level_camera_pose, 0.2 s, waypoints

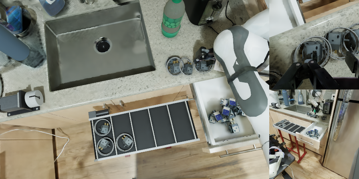R 242 767 317, -34 94 2, -93 -34 12, 56. Camera 850, -6 97 26, 100 6 0
R561692329466594502407466512056

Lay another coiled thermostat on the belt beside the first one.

R564694330492600501401492513055
